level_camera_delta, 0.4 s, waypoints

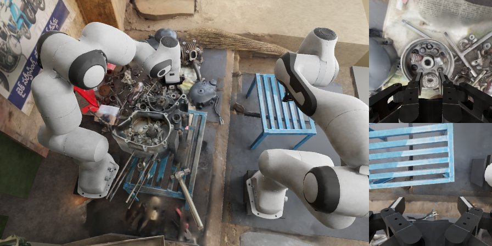R 439 901 571, -1 100 0, -10 0 -100, 85. L -42 1106 721, 0 100 0, -99 0 -12, 26. Camera 1219, 2 91 42, 100 -2 0

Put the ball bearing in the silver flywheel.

L505523510499500501475
